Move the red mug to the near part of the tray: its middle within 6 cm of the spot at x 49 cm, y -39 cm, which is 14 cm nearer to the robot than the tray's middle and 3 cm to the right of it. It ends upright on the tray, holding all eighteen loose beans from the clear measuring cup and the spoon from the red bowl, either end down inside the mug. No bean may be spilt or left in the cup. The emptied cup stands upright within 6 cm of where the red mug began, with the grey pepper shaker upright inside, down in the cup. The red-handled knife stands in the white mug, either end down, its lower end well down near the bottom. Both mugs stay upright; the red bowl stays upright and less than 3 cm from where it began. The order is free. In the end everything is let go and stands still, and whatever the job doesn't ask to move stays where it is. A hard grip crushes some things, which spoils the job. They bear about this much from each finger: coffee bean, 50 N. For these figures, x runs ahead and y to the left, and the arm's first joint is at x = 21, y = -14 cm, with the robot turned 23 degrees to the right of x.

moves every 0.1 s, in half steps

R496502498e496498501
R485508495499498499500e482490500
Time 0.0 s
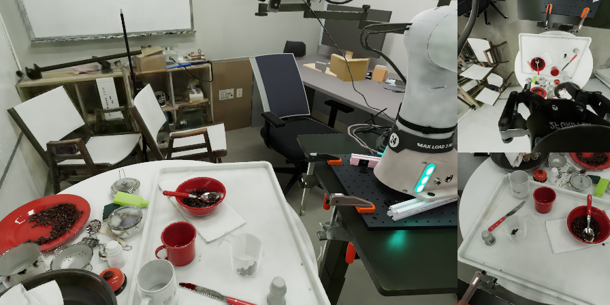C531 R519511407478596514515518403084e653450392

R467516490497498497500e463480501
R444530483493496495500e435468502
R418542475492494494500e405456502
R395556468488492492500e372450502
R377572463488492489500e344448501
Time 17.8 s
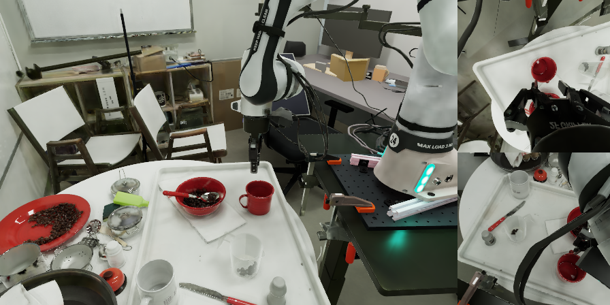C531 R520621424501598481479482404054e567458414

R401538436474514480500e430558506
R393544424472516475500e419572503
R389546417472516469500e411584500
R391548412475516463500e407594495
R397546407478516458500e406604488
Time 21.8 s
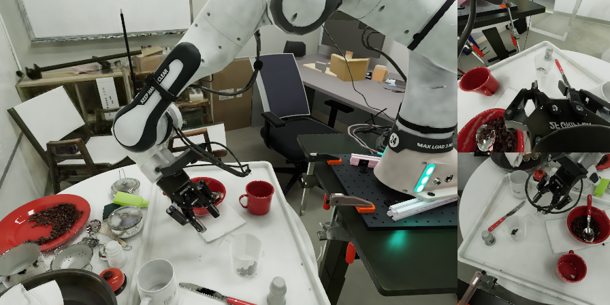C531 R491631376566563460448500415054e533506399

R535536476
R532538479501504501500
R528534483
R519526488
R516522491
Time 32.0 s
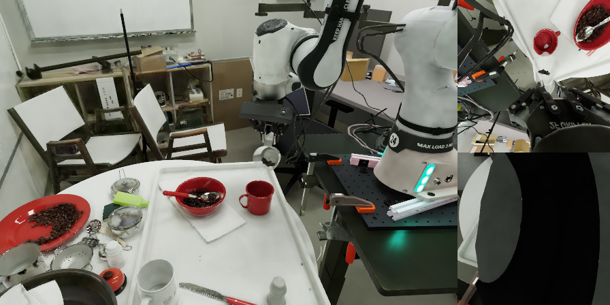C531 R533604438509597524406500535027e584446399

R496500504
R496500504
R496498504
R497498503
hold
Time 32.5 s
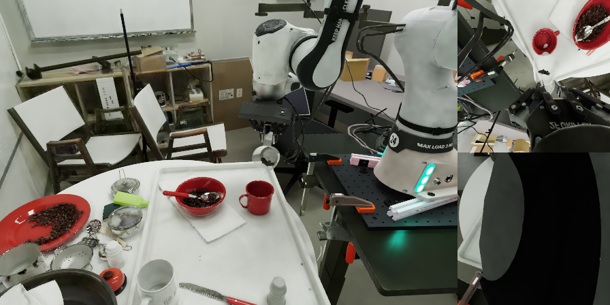C531 R533604439509597524406500535027e583446398

hold
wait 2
R493500490516498494490
R485502481530494489490
R480504466542492484490
R476508462549492483490
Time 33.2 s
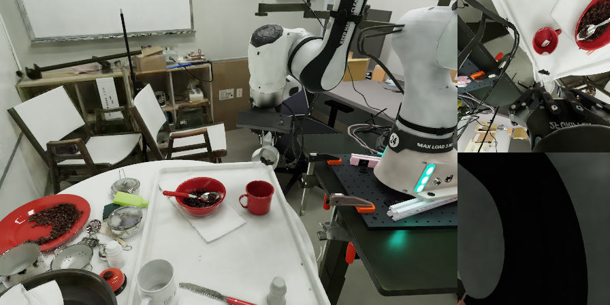C531 R531603435512592537405500532027e581447393

R476512462553492481490
R478516466555492483490
R479520465556492484490
R481524464556490484490
R483524467552492486490
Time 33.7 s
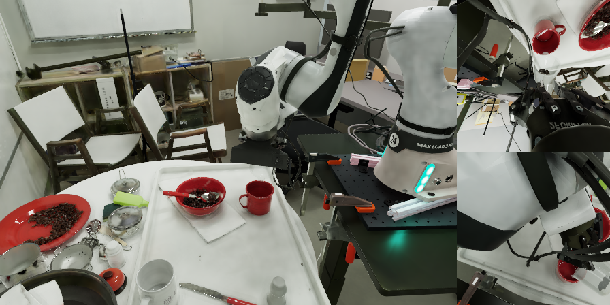C531 R528605427517574565403499525027e572454375

R486522470546494485490e453580367
R490520471542496487490e468580372
R492516470540498488490
R494512470539498489490
R499512472534500490490
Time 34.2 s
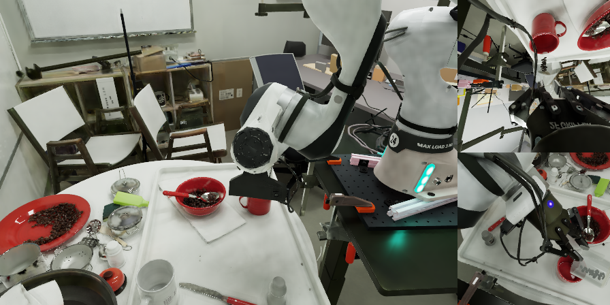C531 R524607420515553583402498519027e567466355

R504512478526502490490e502570412
R507512481522502491490e508566417
R508510485519502491490
R508508485519502488490
R508506485519502488490e515562436
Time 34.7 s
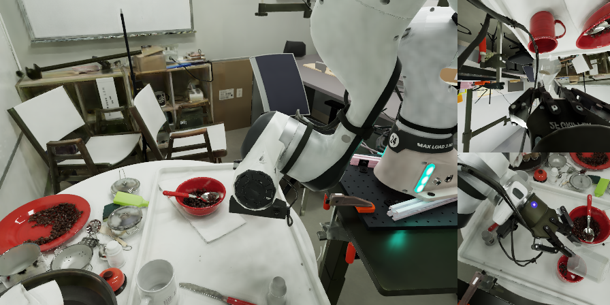C531 R523609416514540590401496517027e568477342

R511506488515504489490e517556441
R511506488512504489490
R512504495506504489490
R513502499503506489490
R515500502499508490490e502512490
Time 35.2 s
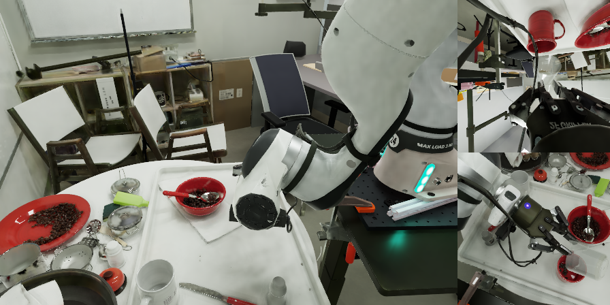C531 R522610415512534593401495515027e571483334

R515500502498508489490
R516500499496508490490
R514500498498506491490
R510500496499504493490
R506500497
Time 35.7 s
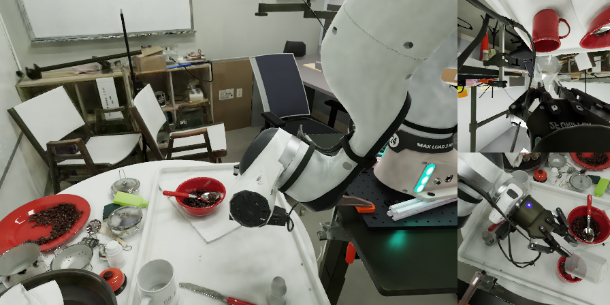C531 R524609415517534592402500518027e571484334

hold
hold
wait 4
R493480495493498501490
R486458491483498502490
R472460484467498503490
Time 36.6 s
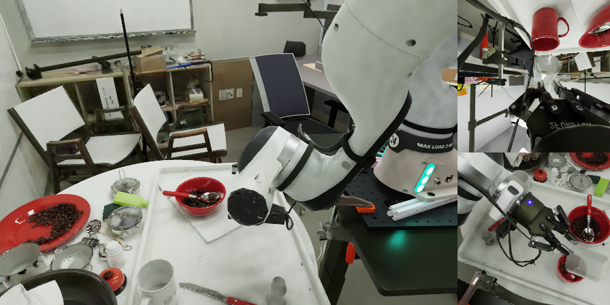C531 R522608415517535592402500518027e571482335

R464470476452496503490e521400568
R466486471440496503490e511394587
R470498470435498502490
R475508466432498502490
R473514465432498502490
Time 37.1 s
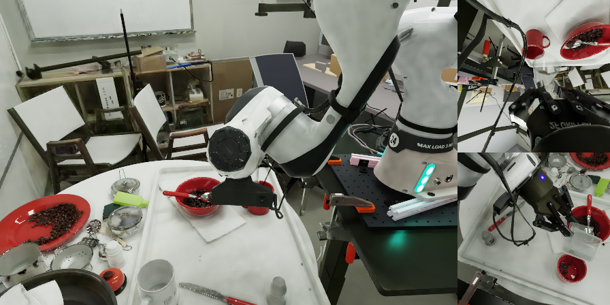C531 R512606410513561578401504514027e572470345

R471516465432498502490
R469516463433498504490
R468520459433498504490
R465520456433498504490
R464520454435498505490
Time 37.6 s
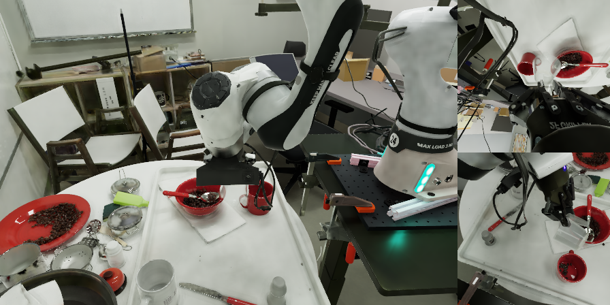C531 R504611406512585550401508510027e567463362

R457518455435496505490
R451514458436496507490
R445512460437496508490
R441510462439496510490
R438510464441496510490
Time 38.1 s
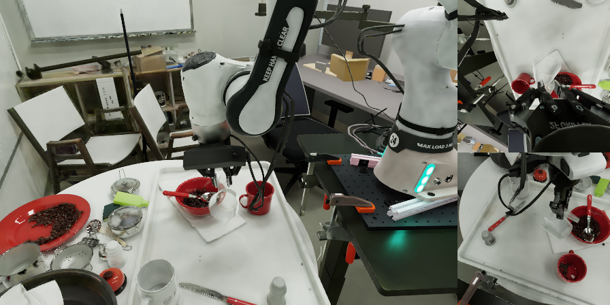C531 R497616399512598517401511506027e561461378

R438510467443496511490
R436512468444496510490
R436518471446496509490
R436524471446496506490
R436528471445496504490
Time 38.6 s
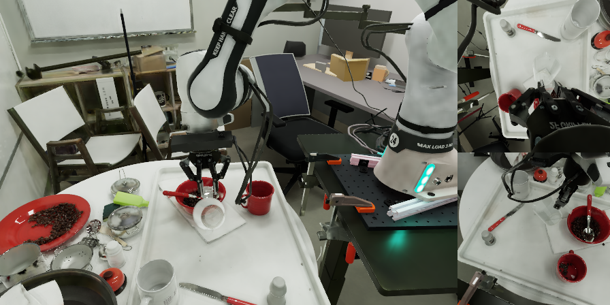C531 R487618392508597477400507499027e555465398

R435530470445498504490
R433530471443498506490
R431530471443498506490
R431530474445498504490
R429532475445500504490
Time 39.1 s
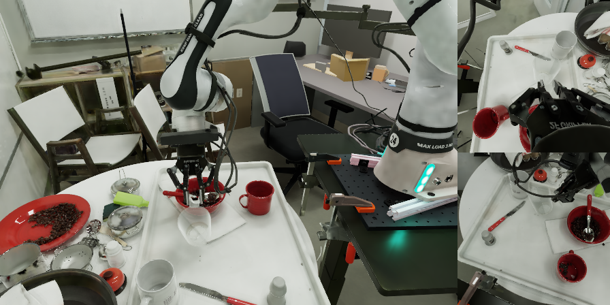C531 R478622386507583445400504493027e548478414

R429542475446500503490
R432554475449500503490
R441570483462502502490
R452582489474502502490
R465564494484504501490
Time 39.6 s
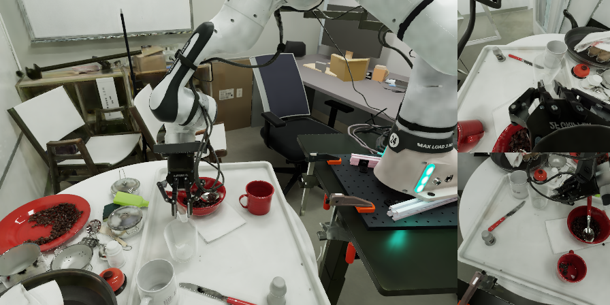C531 R470632383507566425400500491027e542497424

R475540496492504500490
R482524500
R487516504
R493512507
R497512506
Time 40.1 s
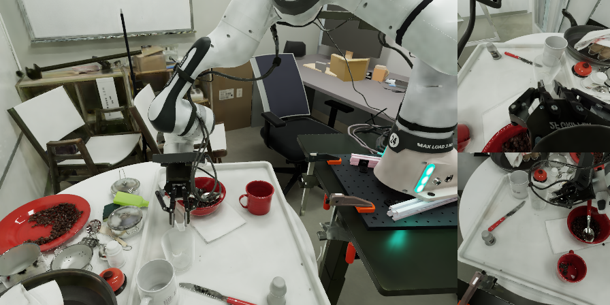C531 R468637382506564423400499491027e540504425

R497512506
R497510506
R497508506
R495506507
R497504508501502499518
